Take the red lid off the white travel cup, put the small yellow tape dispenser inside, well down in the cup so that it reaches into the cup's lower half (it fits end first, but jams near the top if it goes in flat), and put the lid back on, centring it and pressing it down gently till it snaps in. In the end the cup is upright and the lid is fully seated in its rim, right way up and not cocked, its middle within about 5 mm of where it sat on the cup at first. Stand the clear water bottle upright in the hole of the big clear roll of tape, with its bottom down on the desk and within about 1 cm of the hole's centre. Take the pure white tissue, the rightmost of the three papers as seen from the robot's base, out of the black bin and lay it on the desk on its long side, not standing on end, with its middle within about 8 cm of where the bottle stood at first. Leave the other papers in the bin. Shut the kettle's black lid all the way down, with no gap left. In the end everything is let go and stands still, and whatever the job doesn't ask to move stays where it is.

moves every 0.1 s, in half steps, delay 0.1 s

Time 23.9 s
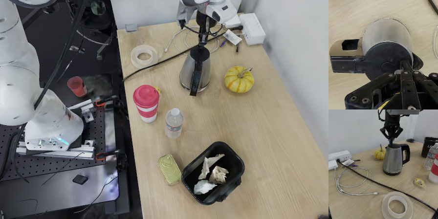C562 R537654400499600500516500599000e442541346

R506518506
R506518506
R502516504
R498516501
R497516499
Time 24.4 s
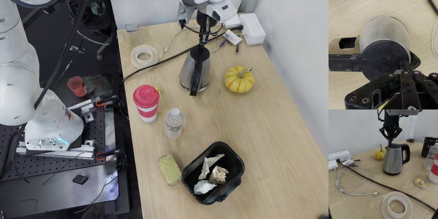C562 R538654401501600501516499599000e442541346

R496516497
R495516496
R495516496
R495516496
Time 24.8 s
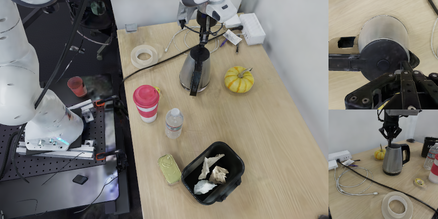C562 R539654401501600501516499599000e442541346

R486476469499498503514
R475438441499496503507
R455438390499494503519
R435440347499490503510
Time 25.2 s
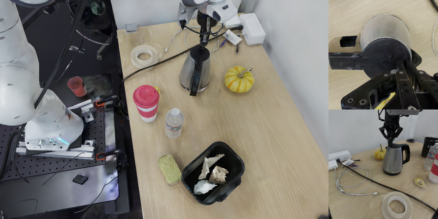C562 R539653398502600501516499599010e440540345

R415446323501488502526
R403454316504486503516
R401458322504486500525
R402462328506486499518
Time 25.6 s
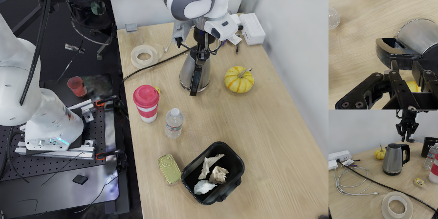C562 R532650373499600498512502599032e430535339

R405466333507486496513
R407468337507486496500
R409468338507486496500
R410468339507484496500
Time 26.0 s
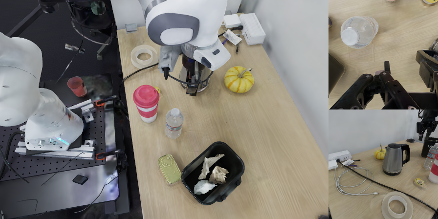C562 R522649346498600498507502600050e417530333

R434470392508488494500
R455474445506490494500
R474476489505492493500
R484478508504492495500
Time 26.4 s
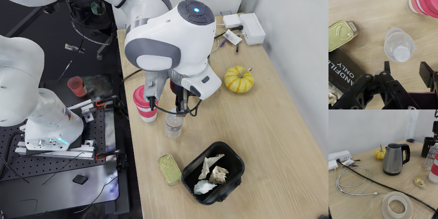C562 R514647328498600499505501600050e407529330

R489480508504492495500
R489478508504494495500
R490480507504496495500
R490484507
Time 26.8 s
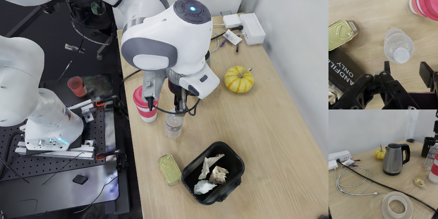C562 R513646328499600500502500600050e405529330

R493490504
R496498500
hold
R501504497
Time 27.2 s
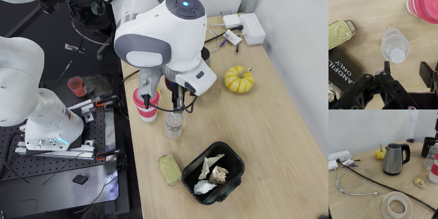C562 R512644329501600501501499600050e402529330

R503504496
R504502498
R504502500
R504502500
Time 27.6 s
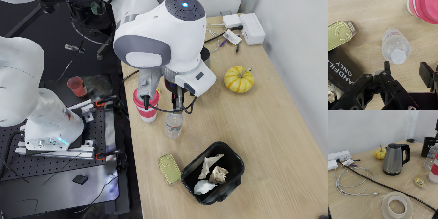C562 R511644329501600501501499600050e402529330

R504502500
R504502500
R504502500
R504502500
R504500500
R504498500
R504498500
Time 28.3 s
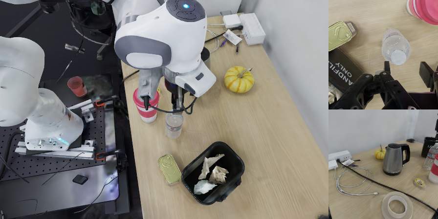C562 R511645329500600501501499600050e402529330

hold
hold
hold
hold
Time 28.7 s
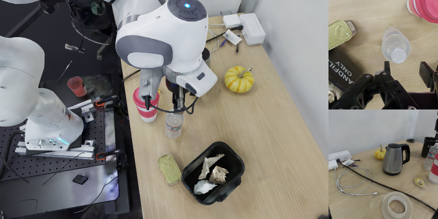C562 R512645329501600501501499600050e403529330

R496528497
R495556496
R494568494
R494574494
R495552496
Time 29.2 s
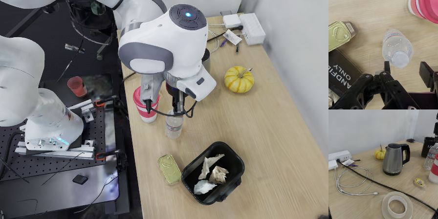C562 R512650328499600501502499600050e406529330

R496530497
R497512499
R497504499
R496502500
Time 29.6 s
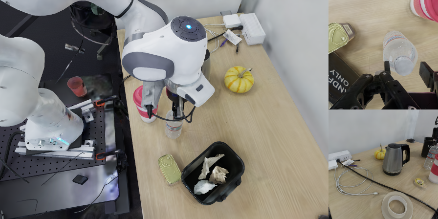C562 R512655328499600501502499600050e410529330

R493502499
R493502499501500497460
R493500499499500498460
R495498498499500498460
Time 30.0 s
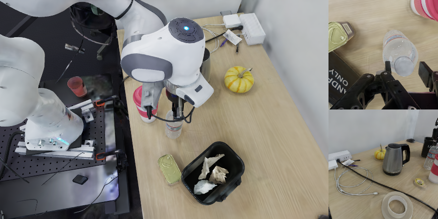C562 R512656328500600501502499600042e410529330

R496496497500500500462
R497496499500500500471
R499496498500500500471
R499496498500500500471
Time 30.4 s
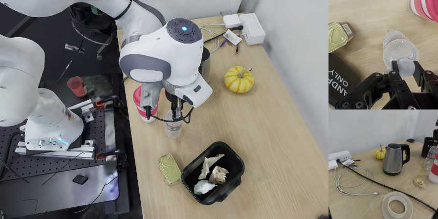C562 R511657328500600501502499600028e409529330

R499496498
R499496498
R500496500
R500496500
R501496502
R506442508500496500490
R513390516
R522368559500484500490
R530362599500474500490
R510398642500466500490
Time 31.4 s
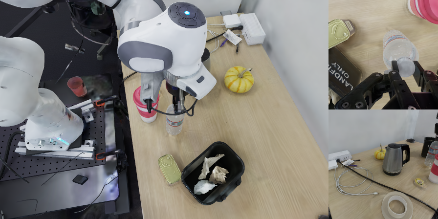C562 R513646331501600501497499600028e404529330

R488438669499464503490
R465470677500464504490
R452486675498466505490
R448490670497468504490
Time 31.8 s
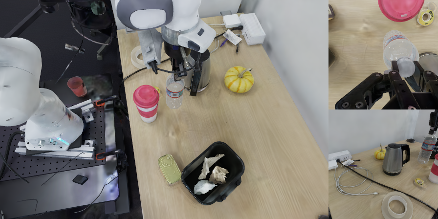C562 R510637355502600502478499597028e399529332

R444490668499470503490
R441492667499470503490
R439494666499472503490
R436500665498472501490
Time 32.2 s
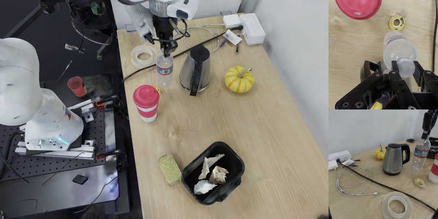C562 R501637380501600501458499591028e398529333

R434508666498472501490
R431520668501472502490
R432530670501472502490
R429540669501472502490
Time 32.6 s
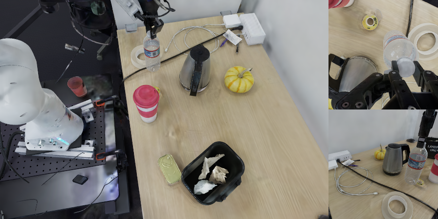C562 R488639402501600500442500582028e398529336

R427544670501472502490
R454532626501482502490
R483518584501492502490
R510506544
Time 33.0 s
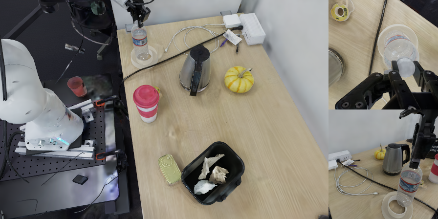C562 R475645421500600500430499572028e402530340

R523498526
R523496522
R521496523
R517498520
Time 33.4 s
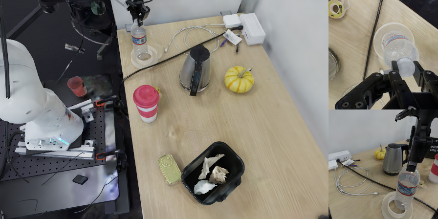C562 R475645424499600501430499571028e404530341

R512500514
R505502509
hold
hold
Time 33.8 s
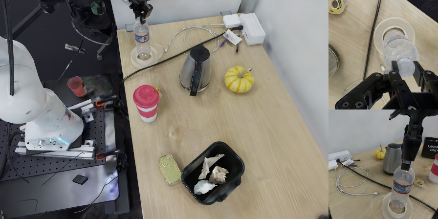C562 R477645426499600501431499572028e407530342

R496498497
R495498496
R495498496
R497506499
R501514502
